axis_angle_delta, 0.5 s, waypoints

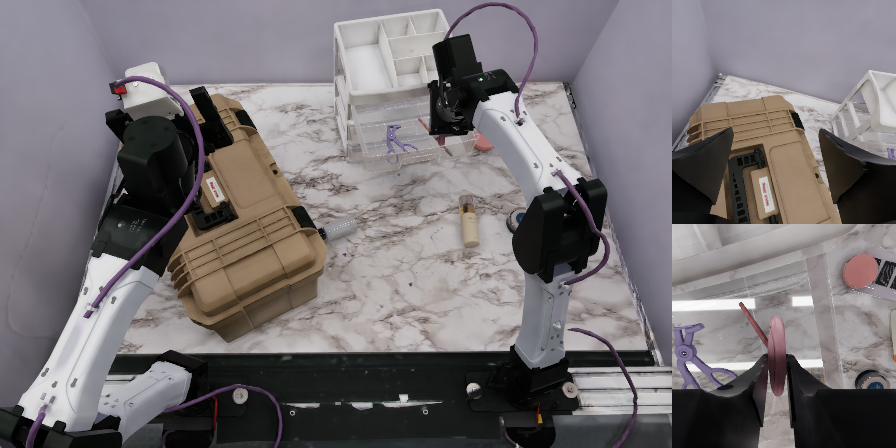R 485 -183 175, 58 -2 -81, -2 -100 2, 17. L 343 264 384, 98 16 -8, 17 -97 18, 87. Camera -165 41 952, 49 -1 -87, -2 -100 0

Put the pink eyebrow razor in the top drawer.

right position: 1.4 0.0 -0.4; rotation: 0.21 -0.95 0.22 4.5; gripper: 0.0
left position: 0.0 0.0 0.0
